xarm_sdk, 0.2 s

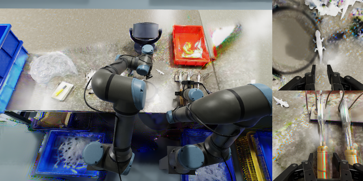R 468 -301 760, 50 -1 -87, -1 -100 1, 52. L 606 -29 768, -1 0 -100, 88 48 -1, 30. Camera -80 20 1813, 47 2 -88, 4 -100 -1
right.set_servo_cartesian([468.0, -301.1, 760.5, 179.6, -29.9, -0.4])
right.set_gripper_position(500)
left.set_servo_cartesian([605.6, -28.7, 768.2, -179.6, -0.3, 118.7])
left.set_gripper_position(294)

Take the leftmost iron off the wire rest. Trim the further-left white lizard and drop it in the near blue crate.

right.set_servo_cartesian([467.8, -301.2, 760.1, 179.6, -29.8, -0.4])
left.set_servo_cartesian([599.3, -16.7, 764.9, -180.3, 0.0, 119.8])
left.set_gripper_position(288)
